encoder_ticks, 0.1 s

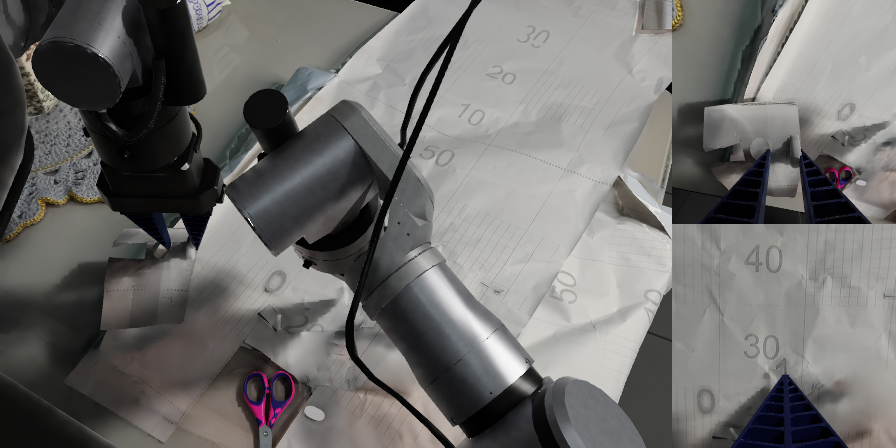R joints -59 -27 49 -97 -39 97 -23, 421 -59 39, 35 -1 -94, -3 -100 1, 1. L joints -71 54 -59 -108 81 89 -5, 343 124 89, 2 -4 -100, 44 -90 4, 30. Camera 64 -226 711, 50 28 -82, 49 -87 0
1375,1737,2604,941,1606,3149,1784,1,1243,2666,1375,824,2969,3060,1993,30

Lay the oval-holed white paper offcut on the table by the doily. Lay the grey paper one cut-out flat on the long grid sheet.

1360,1768,2645,944,1613,3145,1831,0,1266,2719,1380,794,2982,3053,2062,25
